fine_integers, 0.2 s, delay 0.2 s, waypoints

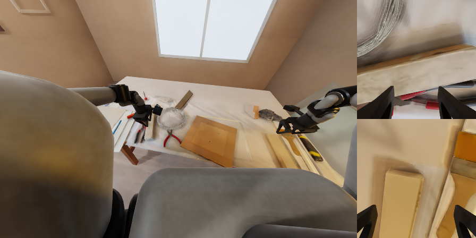R 386 -512 77, 16 0 -99, 0 -100 0, 77. L 455 238 68, -2 -13 -99, -99 14 0, 44. Base. Camera 64 60 501, 70 0 -72, 1 -100 1
38634,-51214,7717,31293,-37,2467,7678,45459,23832,6836,19946,-22909,1262,4419,0,0,0

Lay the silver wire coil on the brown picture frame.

38646,-51317,7670,31244,-33,2493,7671,47167,18372,6725,15639,-25775,1073,4470,-20,7,-5
